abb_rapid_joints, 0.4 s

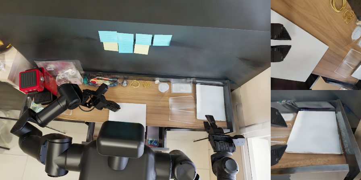R joints 70 -27 -52 -135 -144 7 -32, 267 -481 108, 71 2 -71, -71 -2 -71, 40. L joints -21 56 -34 -125 60 65 -22, 310 70 57, 0 -66 -75, -82 -42 38, 12. Camera 19 -48 1214, 34 1 -94, 8 -100 2
T_ROB_R: MoveAbsJ [70.5,-27.0,-52.0,-134.8,-144.5,7.4,-32.5], vmax, fine, tool0;
T_ROB_R: g_MoveTo 40.5;
T_ROB_L: MoveAbsJ [-20.9,56.1,-33.9,-125.4,59.8,64.9,-22.4], vmax, fine, tool0;
T_ROB_L: g_MoveTo 11.9;

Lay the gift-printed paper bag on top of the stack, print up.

T_ROB_R: g_MoveTo 41.8;
T_ROB_L: MoveAbsJ [-3.6,62.5,-18.5,-125.5,81.2,63.3,-11.4], vmax, fine, tool0;
T_ROB_L: g_MoveTo 20.5;
